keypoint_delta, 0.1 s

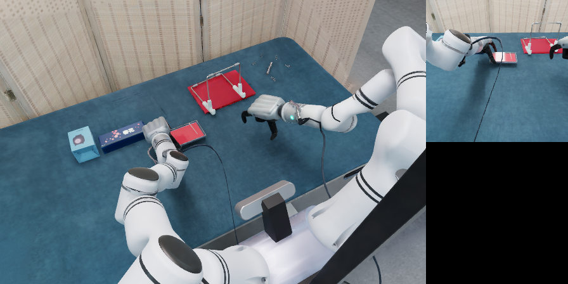R 154 844 694, -19 95 -24, -77 0 64, 99, tips -23 71 134, -35 159 136, -34 87 88, -48 86 75, -63 84 62. L -127 909 706, 57 77 27, -43 0 90, 77, tips 12 86 128, 28 152 138, 35 91 91, 42 91 65, 60 93 55. Camera 940, 0 80 60, 100 -1 0

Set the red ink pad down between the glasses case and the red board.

R500500500504500496496500502t500500500i500500500 L499500500509500480489500520t500500500i500499500
